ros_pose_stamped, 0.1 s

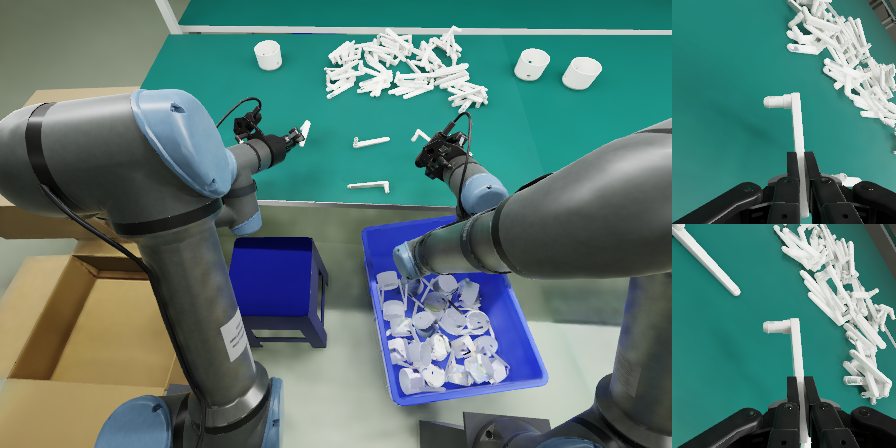R 681 -186 113, 86 12 -49, 48 -52 71, 6. L 706 183 96, 79 -38 -49, 11 -69 71, 6. Camera 73 2 765, 48 7 -87, 8 -100 -4
right_pose: {position: {x: 0.6810, y: -0.1860, z: 0.1130}, orientation: {x: 0.738, y: 0.448, z: 0.465, w: 0.198}}
right_gripper: {position: 0.0057}
left_pose: {position: {x: 0.7064, y: 0.1834, z: 0.0961}, orientation: {x: 0.836, y: 0.217, z: 0.385, w: 0.326}}
left_gripper: {position: 0.0061}

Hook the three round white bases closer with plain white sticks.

right_pose: {position: {x: 0.6810, y: -0.1871, z: 0.1309}, orientation: {x: 0.692, y: 0.515, z: 0.443, w: 0.245}}
right_gripper: {position: 0.0000}
left_pose: {position: {x: 0.7150, y: 0.1870, z: 0.1118}, orientation: {x: 0.812, y: 0.293, z: 0.356, w: 0.359}}
left_gripper: {position: 0.0004}
